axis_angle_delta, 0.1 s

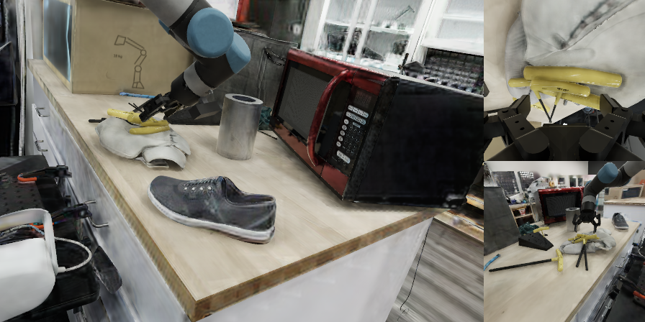R 516 129 71, -31 64 -70, -90 -43 0, 85. Camera 164 -653 317, 61 71 -37, 79 -59 18

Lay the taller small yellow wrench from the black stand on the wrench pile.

position: 0.9 -1.5 6.4; rotation: -0.44 -0.88 0.15 0.4; gripper: 8.5
